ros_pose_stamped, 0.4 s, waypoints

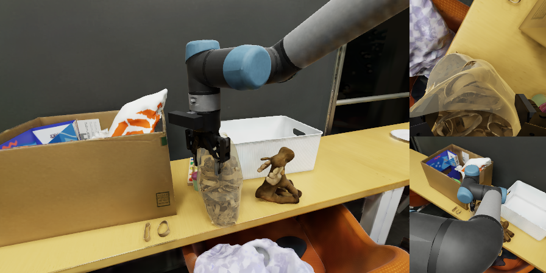R 652 186 162, 0 0 -100, 98 21 0, 69. Camera 248 447 420, 79 -50 -34, -55 -84 -4
pose: {position: {x: 0.6516, y: 0.1862, z: 0.1620}, orientation: {x: 0.628, y: 0.778, z: -0.002, w: 0.001}}
gripper: {position: 0.0686}

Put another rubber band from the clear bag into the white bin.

pose: {position: {x: 0.6512, y: 0.1862, z: 0.1582}, orientation: {x: 0.628, y: 0.778, z: -0.002, w: 0.001}}
gripper: {position: 0.0247}
